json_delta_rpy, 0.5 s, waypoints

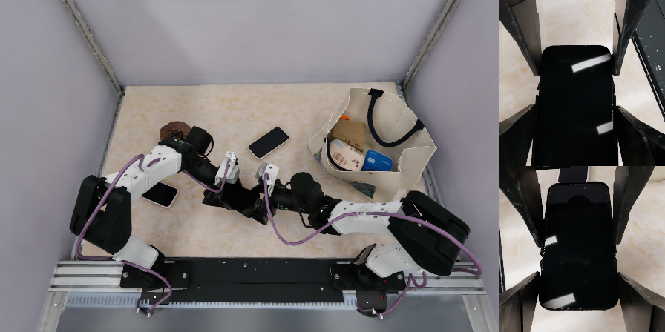R 190 27 127, 28 93 -24, 94 -32 -13, 72. L 204 72 130, -29 -82 -49, -95 31 5, 75. Camera -163 -5 955, 49 4 -87, 1 -100 -4

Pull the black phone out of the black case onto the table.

{"right": {"position": {"x": -0.5, "y": 1.0, "z": -4.9}, "rotation": {"roll": -1.4, "pitch": -3.5, "yaw": -0.2}, "grip": 0.71}, "left": {"position": {"x": 1.1, "y": -1.0, "z": 1.0}, "rotation": {"roll": -0.7, "pitch": -0.8, "yaw": -0.2}, "grip": 0.69}}
